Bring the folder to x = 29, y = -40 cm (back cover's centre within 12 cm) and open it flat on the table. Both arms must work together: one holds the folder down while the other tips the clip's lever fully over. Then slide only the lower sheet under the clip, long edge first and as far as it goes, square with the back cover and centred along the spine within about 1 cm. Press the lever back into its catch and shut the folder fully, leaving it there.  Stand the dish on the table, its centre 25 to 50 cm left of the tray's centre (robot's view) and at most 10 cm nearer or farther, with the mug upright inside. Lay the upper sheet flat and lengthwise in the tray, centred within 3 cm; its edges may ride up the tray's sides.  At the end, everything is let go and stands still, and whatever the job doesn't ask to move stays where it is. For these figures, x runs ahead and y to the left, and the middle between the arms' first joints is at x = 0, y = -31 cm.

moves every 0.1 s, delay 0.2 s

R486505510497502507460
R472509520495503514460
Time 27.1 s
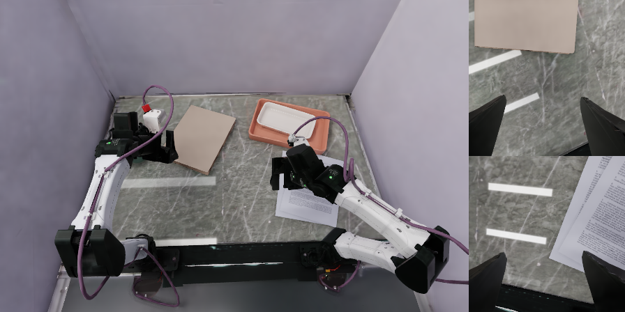C558 R542695350475575562597517519087 L443685370535572560593481469086

R450514534491505524465
R434513546491508532491
R423511553491509538495
R416501558493510543500
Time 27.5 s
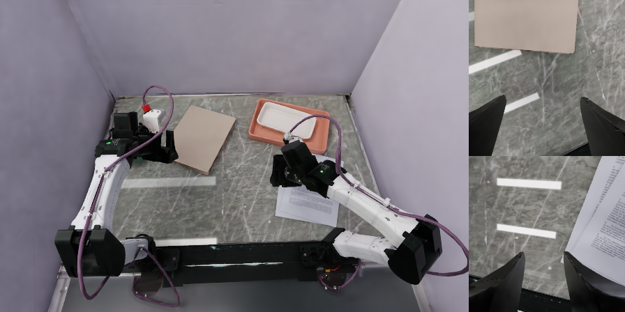C558 R537699352472577557596523515045 L443685370535572560593481469086

R413491563495511546500
R410484566496511547500
R410481567497511547500
R413481565497511547500
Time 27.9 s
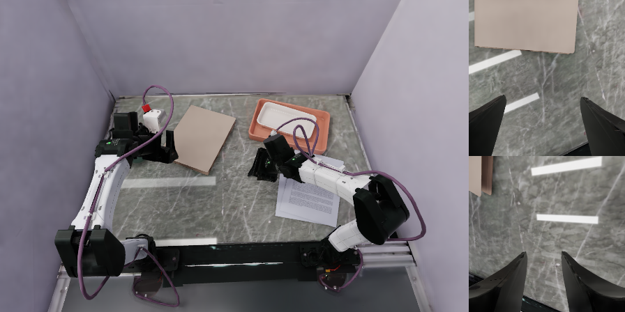C558 R516714366456577545585552495040 L443685370535572560593481469086

R424491556499509540500
R435499546500507534500
R452505534504504525500
R462507525506501519500
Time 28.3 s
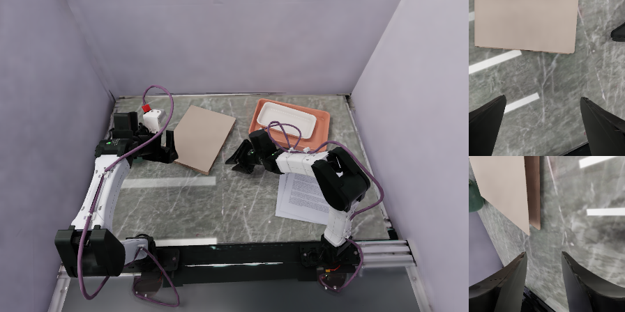C558 R495722381439565545563575477040 L443685370535572560593481469086

R470500517508499514500
R474493514509498511500
R479486511509498509500
R483486508507498506500
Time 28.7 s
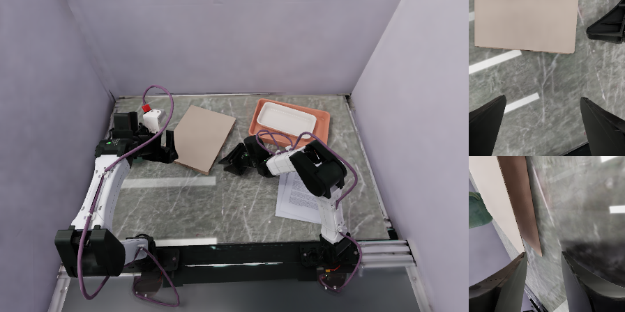C558 R489732386433558546552581473040 L443685370535572560593481469086

R485486506506498505500
R486487505505498504500
R486487505505498504500
R487487505505498504500
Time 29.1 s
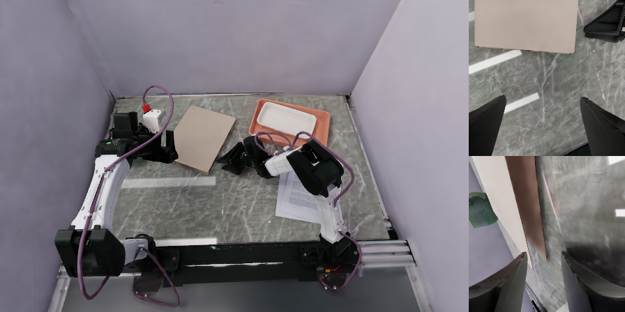C558 R487732387431555547549583475040 L443685370535572560593481469086

R488487505505498504500
R492488504504499503500
R496492503503500502500
R499497501
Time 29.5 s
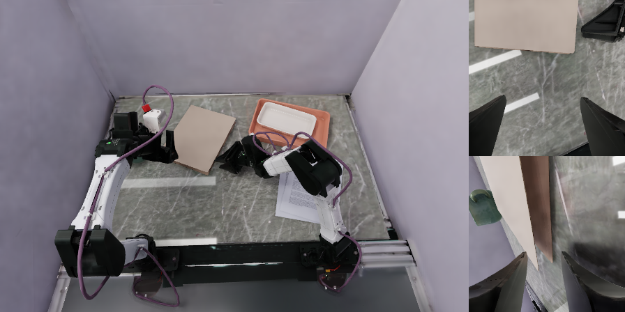C558 R485730388430552548548585478040 L443685370535572560593481469086

hold
hold
hold
hold
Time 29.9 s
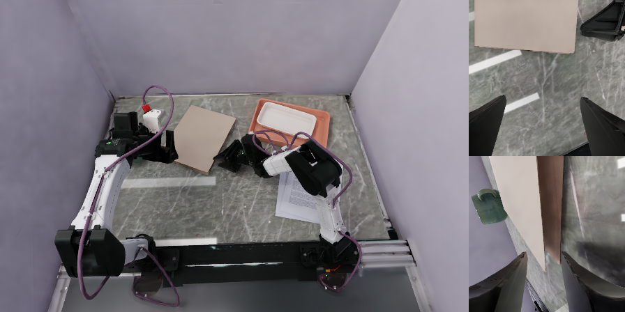C558 R484728389429550549546586480040 L443685370535572560593481469086

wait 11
R498502500
R495503501499499500500
R491503503
R487504506
R484504509
R483504509
R485504508
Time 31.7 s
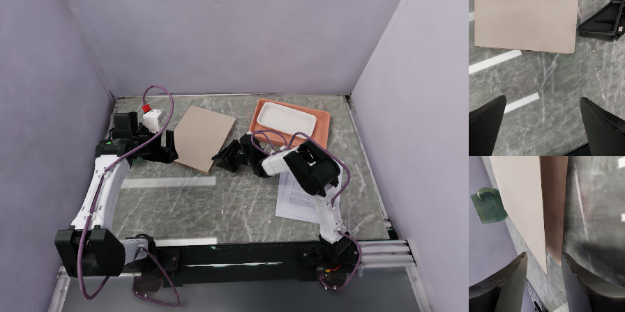C558 R481728389428549549546587481040 L443685370535572560593481469086

R487505508
R490506508
R492506507
R495505506
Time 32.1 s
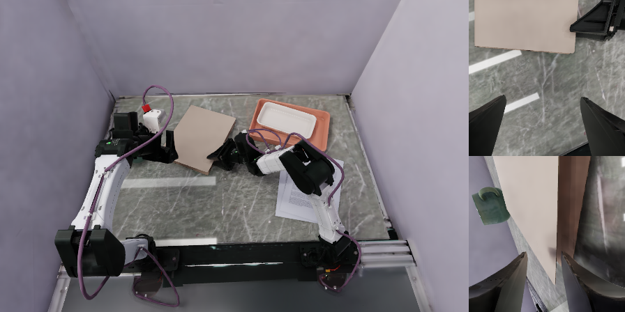C558 R477728390427549548546587481040 L443685370535572560593481469086

R497504505
R498503504
R498503504
R498503504
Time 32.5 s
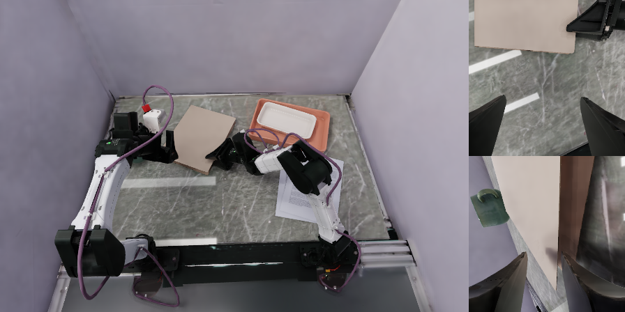C558 R475729391427549548546587481040 L443685370535572560593481469086

R498503503
R499502502
hold
hold
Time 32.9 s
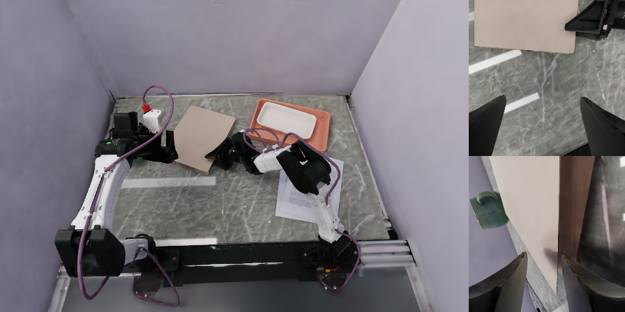C558 R475730392428550548546586480040 L443685370535572560593481469086

R500495500501499501500
R500490500501499502500
R500482500502499504500
R500474500503499506500
R497464502504500507500
R495454503504499508500
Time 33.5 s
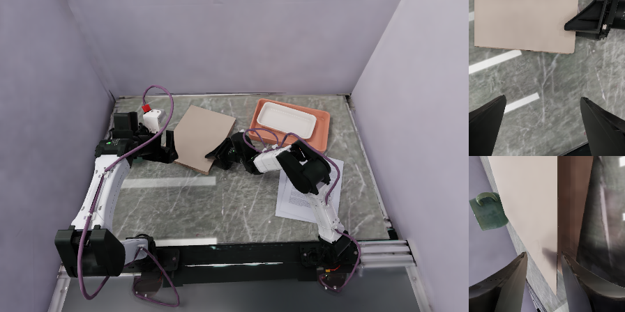C558 R475730392428550548546586479040 L443685370535572560593481469086

R491442504505499509500
R488434506506499509500
R486433506507499509500
R486438505506498509500
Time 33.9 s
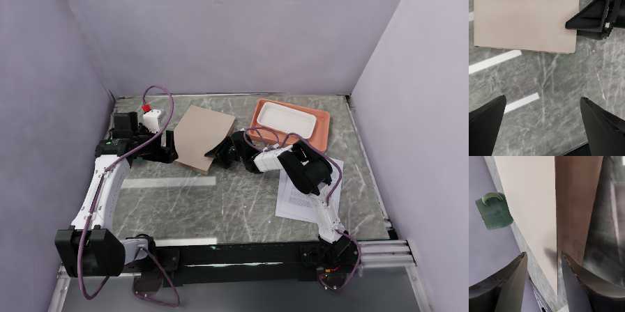C558 R474726393428549548545587478040 L443685370535572560593481469086

R491453501505498507500
R495466500503499505500
R498474498503499504500
R498474498503498504500
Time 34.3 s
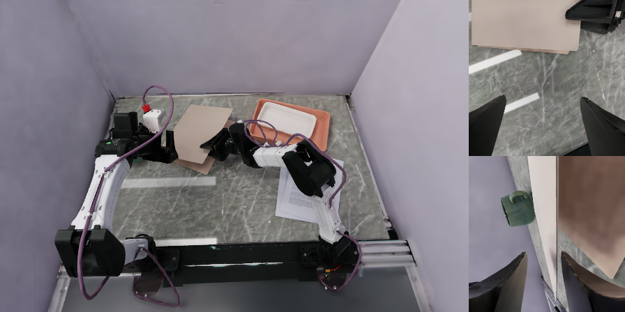C558 R471715395425544550540590481040 L443685370535572560593481469086

R498473498504498504500
R498473498504498504500
R498474499504498504500
R498479499503499504500
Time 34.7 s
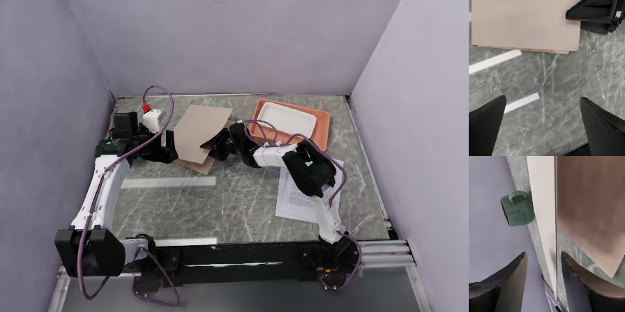C558 R471715395425544550540590481040 L443685370535572560593481469086

R498490499
hold
R499503500
R499503500
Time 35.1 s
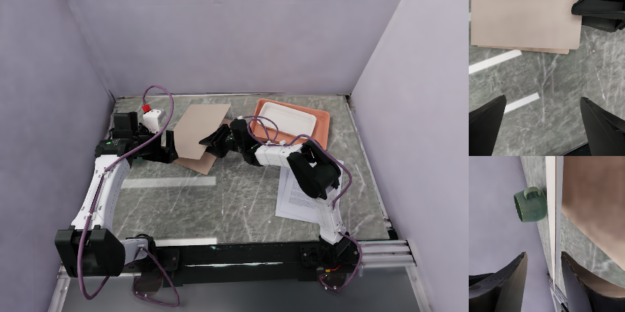C558 R470708394424540551537591484040 L443685370535572560593481469086

R499503500
R499504500
R499504500
R500505500
R500505500
R501506500
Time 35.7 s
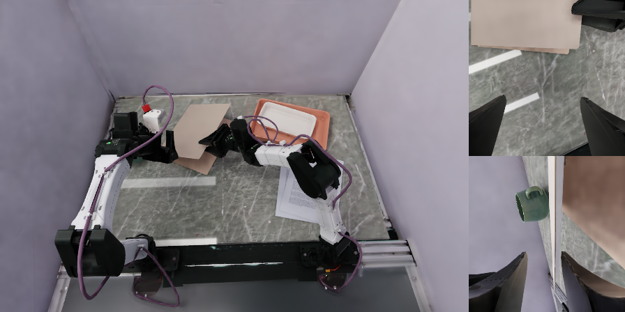C558 R470707394423539550536592484040 L443685370535572560593481469086

R501507500
R501506500
R501507500
R501507500
R501506500
R501506500
R501504500
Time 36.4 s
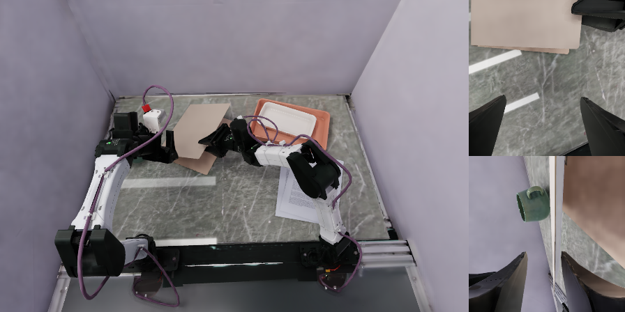C558 R470707395423539551536592485040 L443685370535572560593481469086

R501503499499500499460
R501502500500500499460
R501502500500500499473
R501501500500500499491
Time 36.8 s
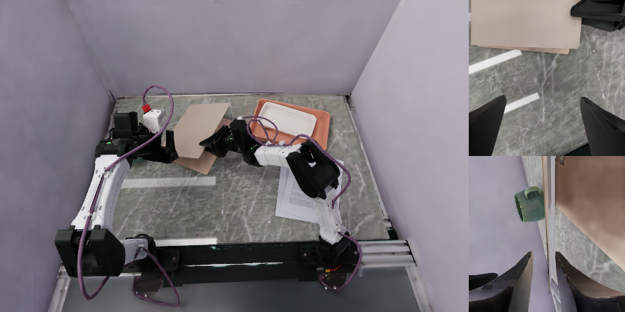C558 R470708395423539550536592484019 L443685370535572560593481469086

R501501500500500499491
R501501500500500499490
hold
hold
hold
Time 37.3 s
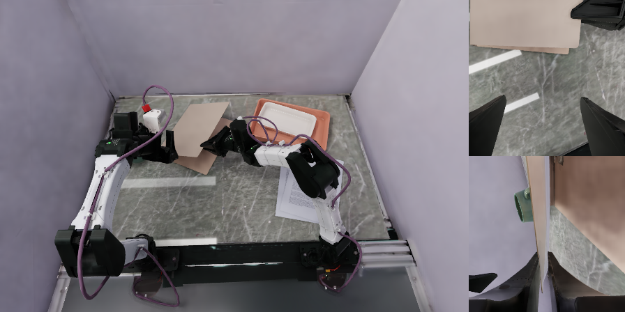C558 R470709394423539550537592484010 L443685370535572560593481469086

hold
hold
R503500488499499500490 L500500500500500500460
R505500476 L500500500500500500460
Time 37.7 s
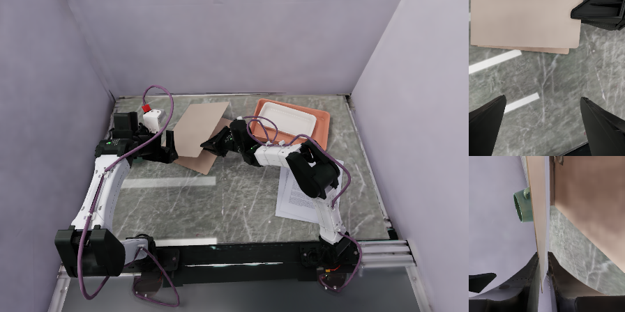C558 R470709394423540550537592485011 L443685370535572560593481469086

R510498458498497499490 L500500500500500500460
R511489445499496498491 L500500500500500500460
R515485438498494496491 L500500500500500500460
R518483439498494495491 L500500500500500500472
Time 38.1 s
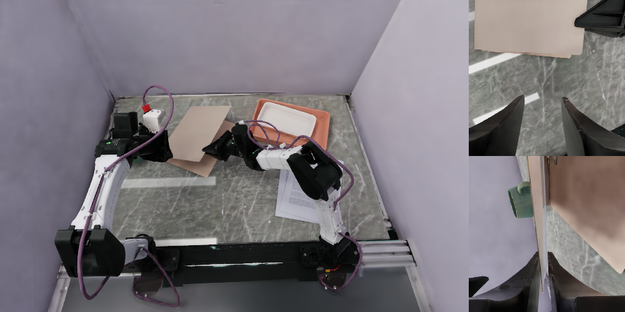C558 R472711391424541550538591484010 L443685370535572560593481469044

R522481443497495492491 L500500500500500500495
R525479446497496491491
R527476448496496488491
R529476449496495487491
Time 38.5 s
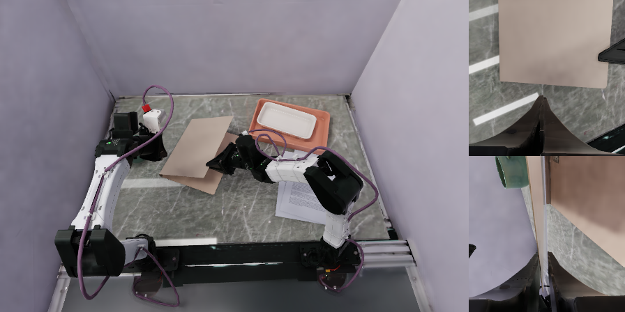C558 R478707370423547543545588484010 L443685370535572560593481469000

R531475452496495484491 L504500506495500497500
R534476453496496482491 L507500513490501494500
R534477457496496481491 L512498523482501489500
R532475463496497481491 L517494529478501484500
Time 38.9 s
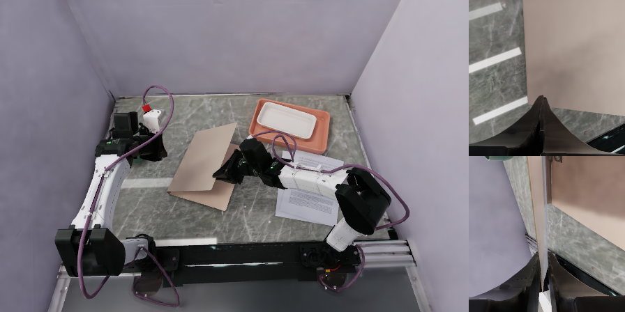C558 R484700357426557537554582482010 L443685370535572560593480469000

R530476469496497481491 L521491528475501481500
R529478472496497482491 L522492524473501480500
R529479473496498482491 L521492515475501481500
R530479473496498481491 L519492509477501483500
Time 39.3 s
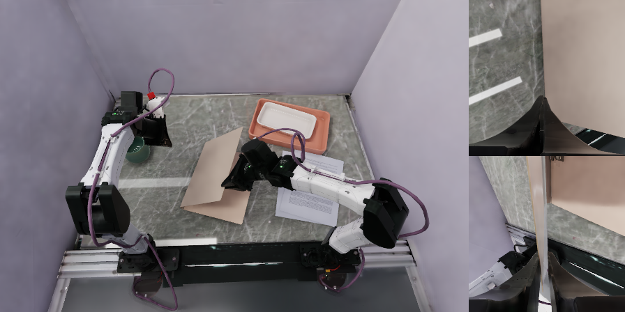C558 R493693344437571531570569482010 L446687382543580543590465475000

R528481476497498482491 L514491497484500487500
R527484479497498484491 L510490492489500490500
R521490487499499489491 L507490490494499493500
R516493493500500493491 L505490493497499494500
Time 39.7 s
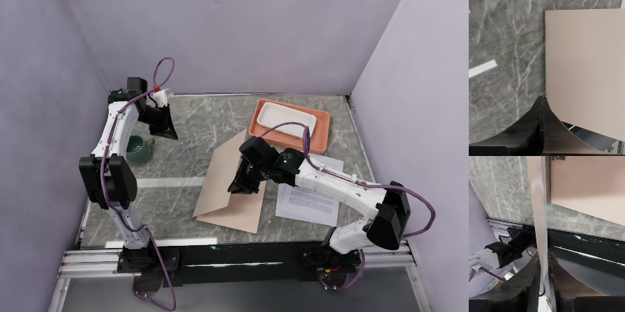C558 R498688337448582526580557482010 L450687388552581527585451482000

R511496497500500495491 L504490497498499495500
R510496497501500496491 L503490497499500495500
R510496498501500496491 L503490498500500496500
R509497498501501497491 L502493499
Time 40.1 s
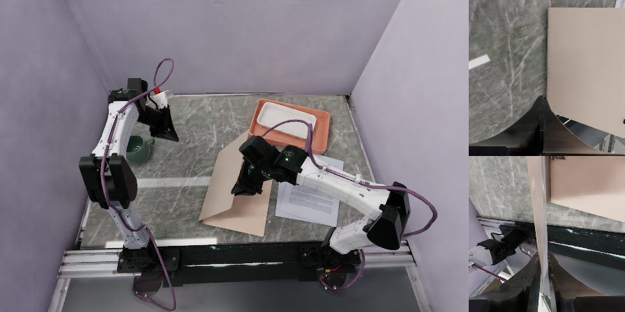C558 R500687335452584524583552482010 L451687387555580524584448484000

R508497498501501497491 L501497499
R506498499 L501498500
R504498500
R501499502
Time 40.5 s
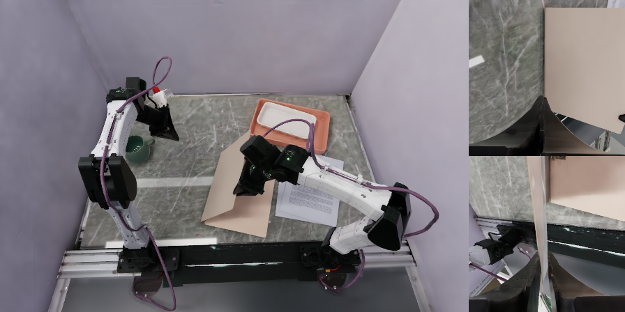C558 R502686334454585524584551481010 L452685386557578524582445485000

R500500502
R500500502
R499500502
R500500502
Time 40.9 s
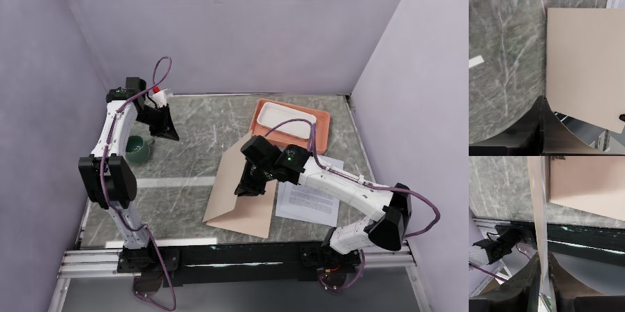C558 R503686334455586524585550481010 L452685386557578524582445485000

R499500502
R500500502
R499500502
R499500502
R499500502
R499500502
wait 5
R499500501500500500540 L505502498
R500500501500500500540 L512505495
R490496502499500501540 L517507493
R479490501498500503510 L521510490
R464484504497500504506 L515509492
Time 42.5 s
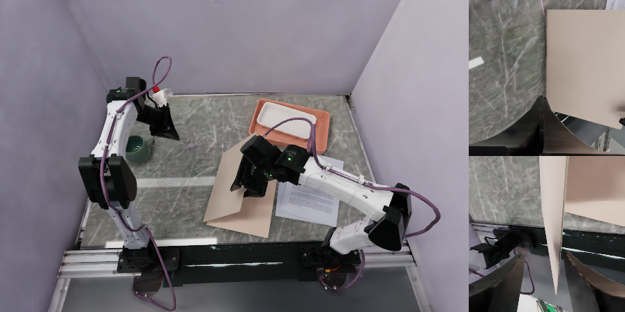C558 R503686336457586528586549483048 L453685386557578525582445485000

R456481504497501504500 L508507496
R452483505496502504500 L501506499
R453485504495503504500 L500506499
R454489504495503506500 L499506498
